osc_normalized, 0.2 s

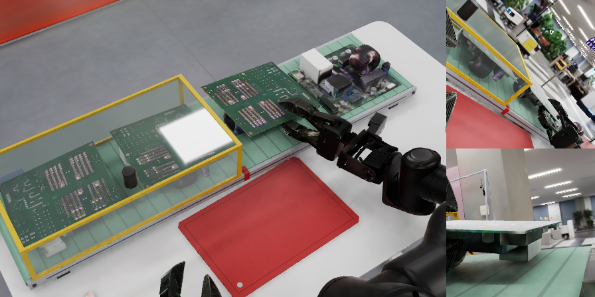R 631 -94 96, 93 36 -1, -6 12 -99, 31. L 332 284 155, 84 -52 -17, -50 -59 -63, 50. Camera -175 512 1128, 57 -32 -76, -49 -87 0

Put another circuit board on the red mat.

[0.038, 0.020, 0.004, 0.000, -0.001, 0.000, 0.34, 0.000, 0.000, 0.000, 0.000, 0.000, 0.000, -0.06]
